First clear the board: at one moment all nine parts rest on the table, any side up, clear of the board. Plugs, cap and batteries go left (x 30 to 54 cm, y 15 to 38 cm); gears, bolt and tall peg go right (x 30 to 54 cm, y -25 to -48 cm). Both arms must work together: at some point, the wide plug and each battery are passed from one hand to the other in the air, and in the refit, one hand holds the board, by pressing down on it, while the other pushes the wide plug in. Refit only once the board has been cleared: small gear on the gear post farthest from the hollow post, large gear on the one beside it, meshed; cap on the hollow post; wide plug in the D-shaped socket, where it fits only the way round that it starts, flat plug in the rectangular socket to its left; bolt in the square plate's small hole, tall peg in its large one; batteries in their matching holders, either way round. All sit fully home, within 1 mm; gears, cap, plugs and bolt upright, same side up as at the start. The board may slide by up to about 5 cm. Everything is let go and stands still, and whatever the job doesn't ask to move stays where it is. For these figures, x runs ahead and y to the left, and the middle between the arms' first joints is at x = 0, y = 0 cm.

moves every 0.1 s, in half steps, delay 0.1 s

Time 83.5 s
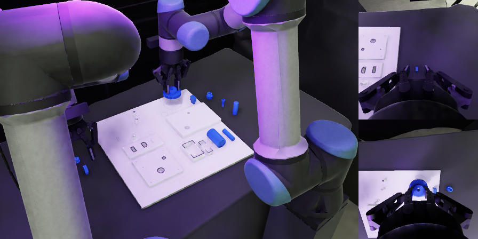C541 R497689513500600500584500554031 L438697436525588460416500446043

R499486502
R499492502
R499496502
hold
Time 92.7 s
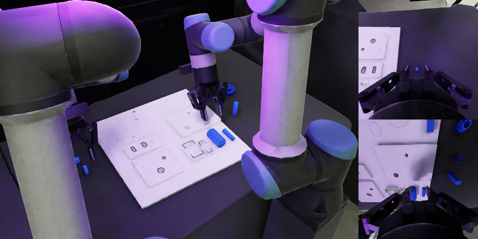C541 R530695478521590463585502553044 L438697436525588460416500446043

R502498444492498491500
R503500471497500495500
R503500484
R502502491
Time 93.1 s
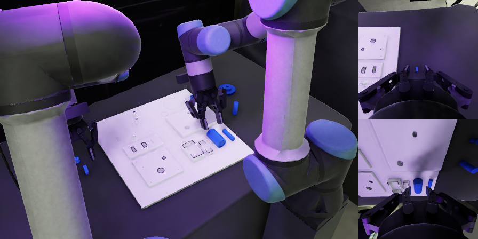C541 R530694472525588460585500553044 L438697436525588460416500446043

R502502494
hold
hold
hold
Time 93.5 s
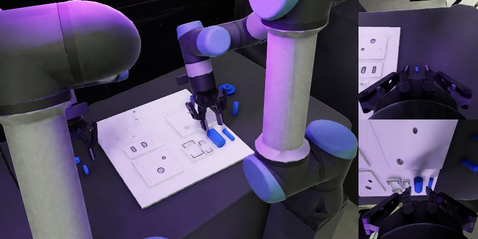C541 R530694471525588460585500553044 L438697436525588460416500446043

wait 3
R499516502
R500548500
R501564498
R501558498
R501542498
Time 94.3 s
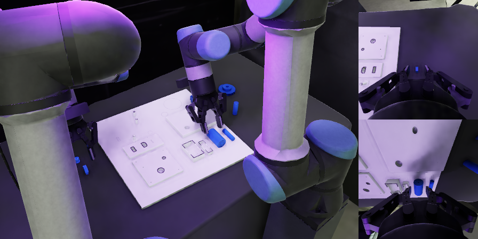C541 R530699471525588460585500553044 L438697436525588460416500446043

R501526498
R501514498
R501508498
R501504498
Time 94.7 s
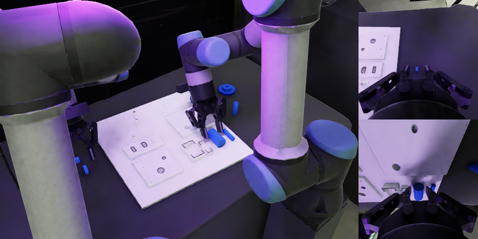C541 R530702471525588460585500553044 L438697436525588460416500446043

hold
hold
hold
hold
R500498500500500500460
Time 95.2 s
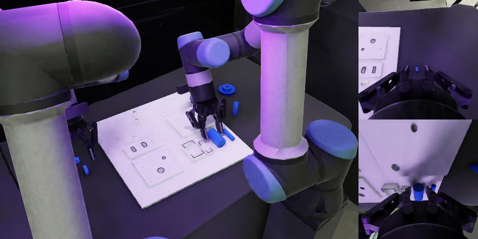C541 R531703471525588460585500553044 L438697436525588460416500446043

R500498500500500500460
R500498500500500500460
hold
R499498502500500500468
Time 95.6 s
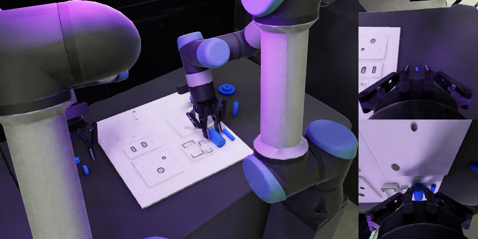C541 R531703471525588460585500553030 L438697436525588460416500446043

R499498502500500500470
R499498502500500500470
R499500502500500500470
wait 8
R500492500
R500482500
R500472500
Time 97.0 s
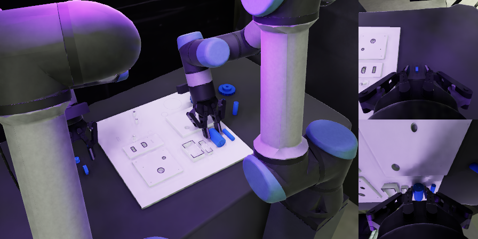C541 R531702471526588459585500553030 L438697436525588460416500446043

R500466500
R500462500
R500460500
R500460500
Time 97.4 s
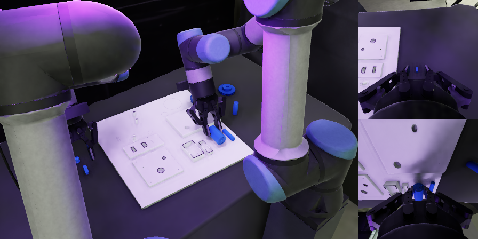C541 R530699471526588459585500553030 L438697436525588460416500446043

R500460500
R500460500
R500460500
R500460500
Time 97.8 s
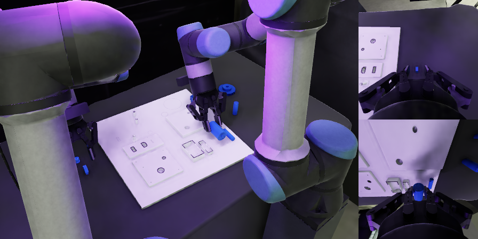C541 R530694471526588459585500553030 L438697436525588460416500446043

R500460500
R500468500
R500478500
R501486498
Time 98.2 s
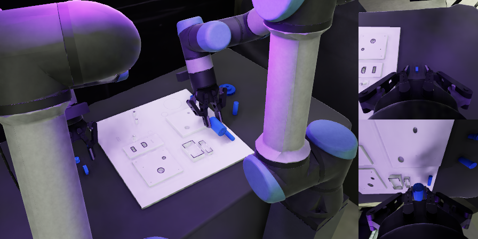C541 R530690471526588459585500553030 L438697436525588460416500446043

R501490498
R501494498
R500496500
hold
